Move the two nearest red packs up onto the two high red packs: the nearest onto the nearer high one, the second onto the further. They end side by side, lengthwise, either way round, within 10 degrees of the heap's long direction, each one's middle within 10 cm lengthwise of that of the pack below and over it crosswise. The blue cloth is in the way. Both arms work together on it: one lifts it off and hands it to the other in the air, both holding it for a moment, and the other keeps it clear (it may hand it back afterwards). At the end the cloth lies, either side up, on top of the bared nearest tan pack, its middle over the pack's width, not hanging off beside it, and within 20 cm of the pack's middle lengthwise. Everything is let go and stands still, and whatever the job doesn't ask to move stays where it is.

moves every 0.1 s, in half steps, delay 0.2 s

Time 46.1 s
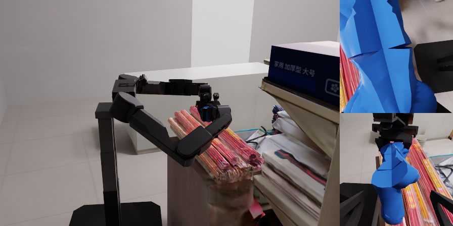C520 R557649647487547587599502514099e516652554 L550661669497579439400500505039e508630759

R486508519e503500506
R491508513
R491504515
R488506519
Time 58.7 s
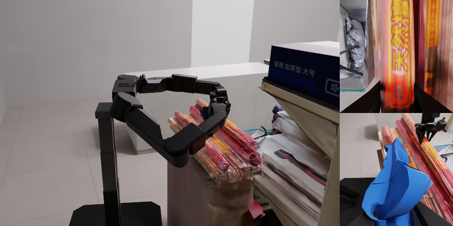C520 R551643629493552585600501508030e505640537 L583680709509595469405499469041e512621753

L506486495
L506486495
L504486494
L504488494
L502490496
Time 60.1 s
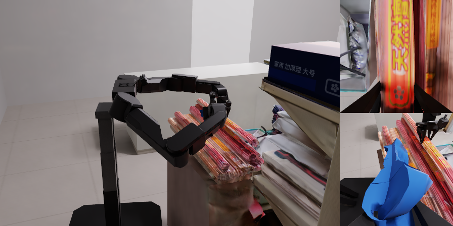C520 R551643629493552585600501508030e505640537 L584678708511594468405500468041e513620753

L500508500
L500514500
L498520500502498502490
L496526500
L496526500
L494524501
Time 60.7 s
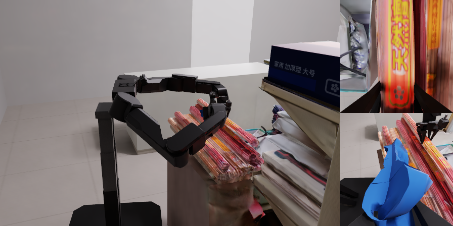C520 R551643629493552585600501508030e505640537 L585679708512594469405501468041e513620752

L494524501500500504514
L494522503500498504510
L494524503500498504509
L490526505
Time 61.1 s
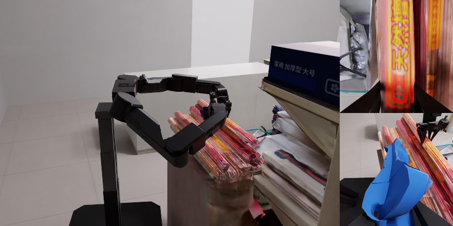C520 R551643629493552585600501508030e505640537 L585678707512594468405501468049e513620752

L492522505
L492522505
L492484503
L494442501
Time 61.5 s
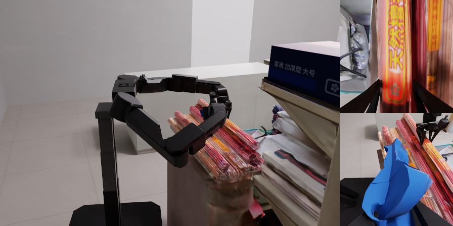C520 R551643629493552585600501508030e505640537 L585679707512594468405501468049e513620753

L475436488
L456440476500502494500
L448466476500508496500
L442486469500510498500
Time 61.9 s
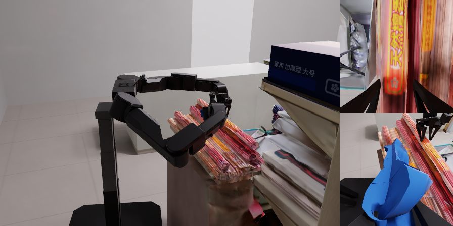C520 R551643629493552585600501508030e505640537 L579671705511594468406499466049e510618757

L437492465
L431496466500506498500
L428500468500508500500
L425504464500508500500
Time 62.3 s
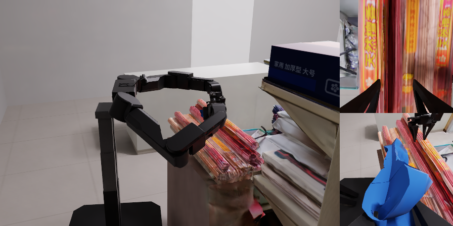C520 R551643629493552585600501508030e505640537 L569670699512594468406501467049e505617763

L429510466500506500500
L424520470500508502506e480500520
L428526474500506502506e482502519
L431526480
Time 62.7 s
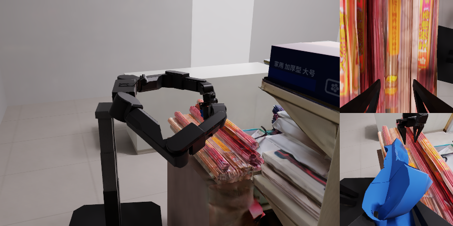C520 R551643629493552585600501508030e505640537 L558671694512594467405500468052e501618767

L455516486
L461524491502504502511
L468526493502500500511
L464526495500502502506
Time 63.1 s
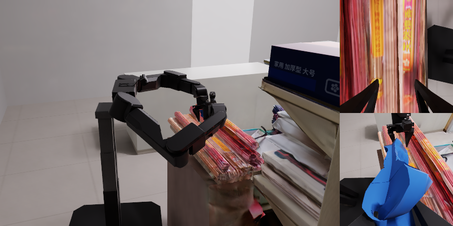C520 R551643629493552585600501508030e505640537 L550674690512594468405501469060e499619769

L468522495
L474520498
L476518498
L478518500
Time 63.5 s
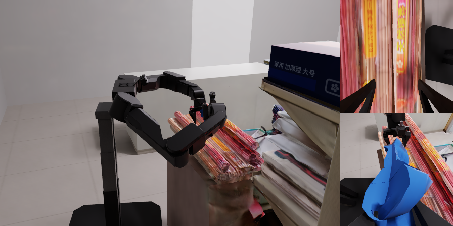C520 R551643629493552585600501508030e505640537 L546677689512594467405501469065e498621770

L480516500
L480516500
L482514500
L486512503
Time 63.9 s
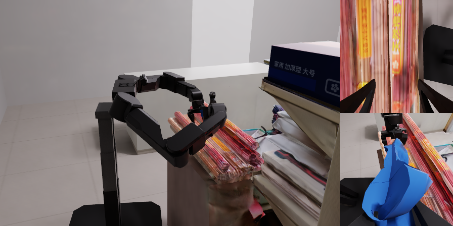C520 R551643629493552585600501508030e505640537 L543679688511594467405501470065e498622770

L490508503
L492506503
L494506503
L494506503
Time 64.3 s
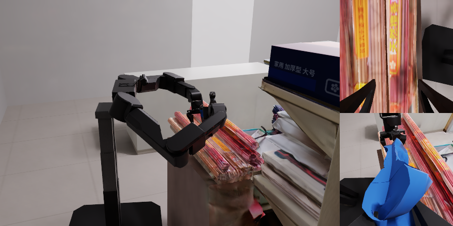C520 R551643629493552585600501508030e505640537 L542680688511594467405501470065e498622770

L494506503
L494506503
L496504502
hold
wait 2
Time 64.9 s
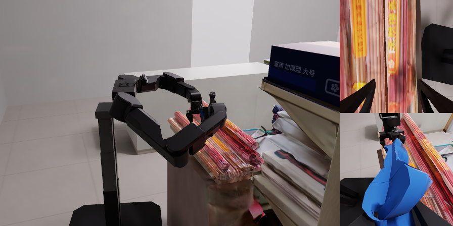C520 R551643629493552585600501508030e505640537 L542681688512594467405501470065e498623770

L499528492
L497548486500502500500
L491546483
L497534484
L507528489
L504528494
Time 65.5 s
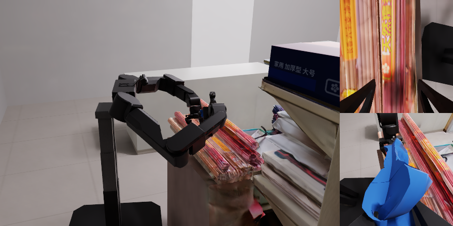C520 R551643629493552585600501508030e505640537 L540689686511594467404501471065e498626769

L504524496
L506518497
L506520497
L504514496
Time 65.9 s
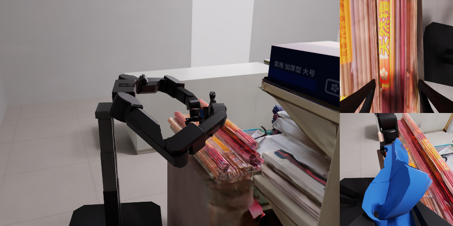C520 R551643629493552585600501508029e505640537 L540692686511594467404501471065e499628769

L506512497
L506512497
L506518497
L504518496
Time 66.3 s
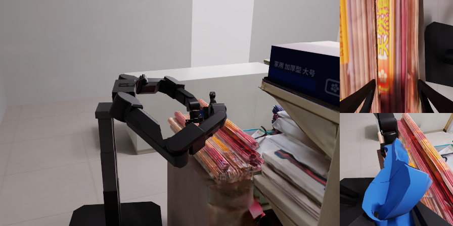C520 R551643629493552585600501508029e505640537 L540695686511594467404501471065e499629768

L506510497
L506504497
L506502495
L506502495
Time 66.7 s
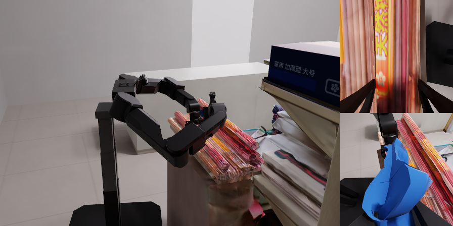C520 R551643629493552585600501508029e505640537 L540697686510594467404500470065e499630768

L504500496500502500460
L504500500502500500460
L502500500502500500460
L500498496500500500460e498508500
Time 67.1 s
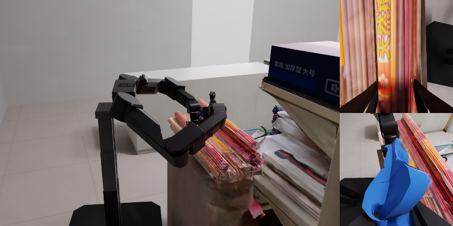C520 R551643629493552585600501508029e505640537 L541697686510594467404500471044e500631767

L500498496500500500460e498508500
L498502498500502500460
hold
hold
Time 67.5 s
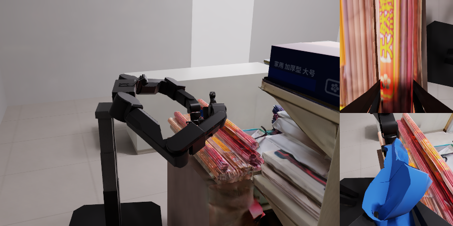C520 R551643629493552585600501508029e505640537 L541697686510594468404500471044e500631767

hold
hold
L500468498
L500436500
L504408498
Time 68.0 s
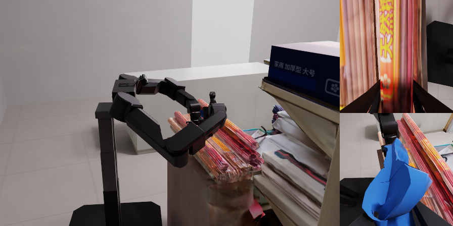C520 R551643629493552585600501508029e505640537 L539697686507595469404498471044e500630768

L516384495495500490490
L532382505495498488490
L541392517497498490490
L560424531497496492490
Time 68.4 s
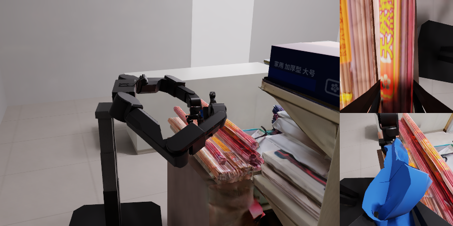C520 R551643629493552585600501508029e505640537 L540682686505595469404496473044e500625768

L581450543497492490490
L579468543499490494490
L577468539499492494490
L581464537499494492490
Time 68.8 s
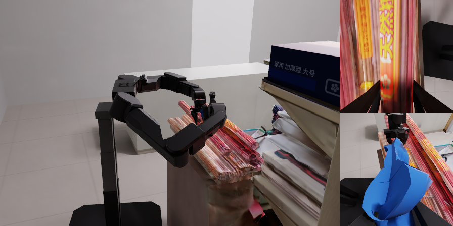C520 R551643629493552585600501508029e505640537 L550678693506595469404497472044e500621768

L578464533497494492490
L571464534497492494490
L566464532499492494490
L562462525499494492490
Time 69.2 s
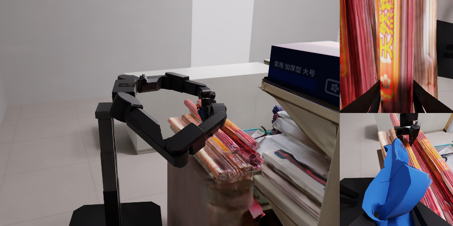C520 R551643629493552585600501508029e505640537 L560679699506595469404497471044e503621765

L553462518497496492490
L543464516497494492490
L533470513499494492490
L525476508499498492490
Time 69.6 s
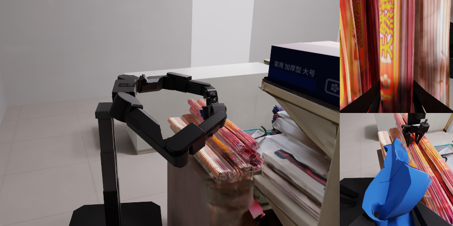C520 R551643629493552585600501508029e505640537 L567679702507595469405497469044e504621763

L522478502499500494490
L518482501499498494490
L518488505499498494490
L514492505
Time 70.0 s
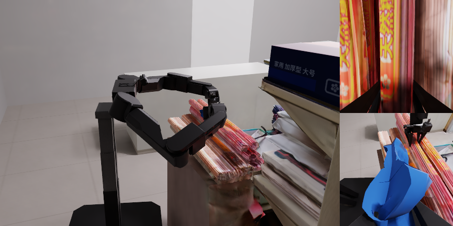C520 R551643629493552585600501508029e505640537 L569679703508595469405498470044e505621763

L514492505
L512484501
L510482501
L510480501
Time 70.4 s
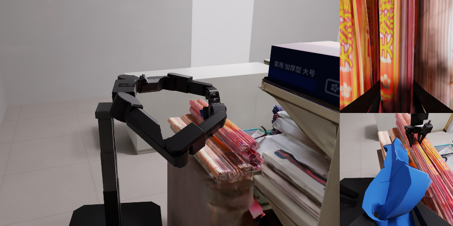C520 R551643629493552585600501508029e505640537 L570681704508595469405499469044e505621762

L510480501
L510480501
L508480501
L508480501
L508480501
L508482501
L506486500
L502492500
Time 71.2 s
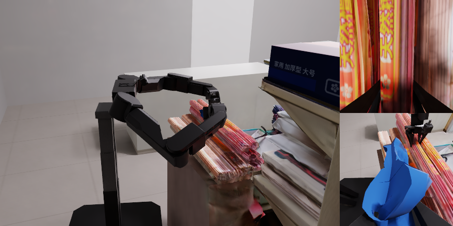C520 R551643629493552585600501508029e505640537 L570680703510595469405500469044e505621762

hold
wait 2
L500506500
L500514500
L500518500
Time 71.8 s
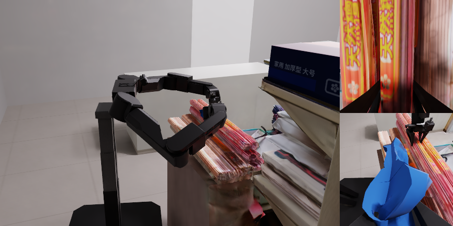C520 R551643629493552585600501508029e505640537 L571679703511594469405501469044e505621762

L496524500500498502490
L496528502
L492534499
L492528499
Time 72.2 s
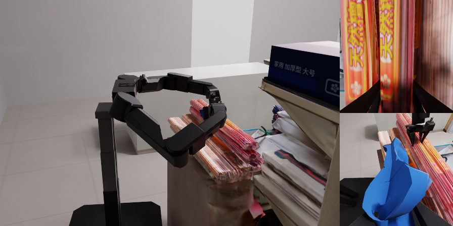C520 R551643629493552585600501508029e505640537 L572679704513594469405502468044e505621762

L492524499
L492522499498500504514
L492522499500500504507
L492520501500500504506
